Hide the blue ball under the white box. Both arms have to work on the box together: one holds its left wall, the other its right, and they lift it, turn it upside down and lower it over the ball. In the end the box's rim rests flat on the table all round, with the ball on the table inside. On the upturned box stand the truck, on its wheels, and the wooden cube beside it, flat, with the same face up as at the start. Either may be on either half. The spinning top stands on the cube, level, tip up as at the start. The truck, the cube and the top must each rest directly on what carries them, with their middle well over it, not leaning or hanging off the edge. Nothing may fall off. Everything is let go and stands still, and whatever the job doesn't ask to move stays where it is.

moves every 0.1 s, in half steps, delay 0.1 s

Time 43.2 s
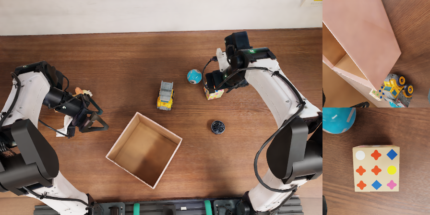C568 R553672342494597526597500522090 L453666306570570482462557573093

R496564500
R498562494
R497562492494500500500
R501552486492500501500
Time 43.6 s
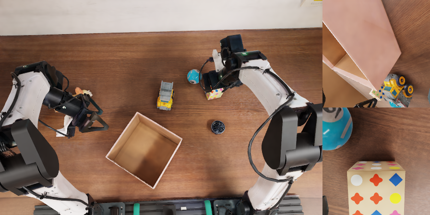C568 R552679346494596527597500523089 L453666306570570482462557573093

R501544486494500500500
R501540488
R501540486494500500500
R501540484492500501500
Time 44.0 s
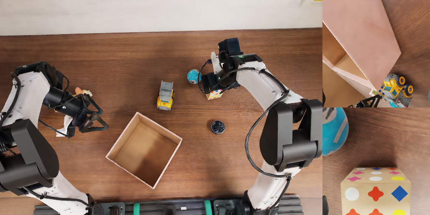C568 R552683346494596527597500523089 L453666306570570482462557573093

R501540484492500501500
R501538486494500500500
R501538486
R501532484494500500500
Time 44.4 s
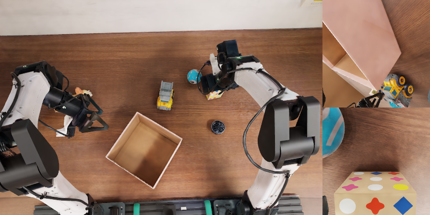C568 R552687347494596527597500523089 L453666306570570482462557573093

R501528482494502500500
R501522482
R501522482
R501522482494502500500
